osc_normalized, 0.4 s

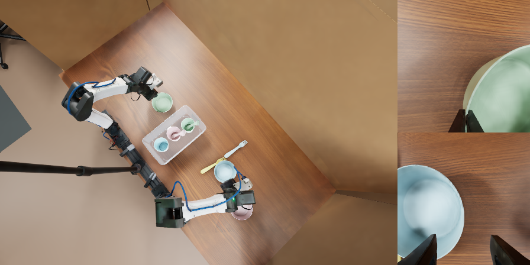R 313 -392 100, 35 13 -93, -14 -97 -19, 43. L 307 259 56, 36 -16 -92, 9 -98 20, 3. Camera 204 -263 1168, 14 17 -98, 77 -64 0

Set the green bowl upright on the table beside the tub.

[-0.001, -0.006, 0.003, -0.012, 0.001, 0.002, 0.08, -0.002, 0.001, -0.002, 0.005, 0.000, 0.008, 1.00]
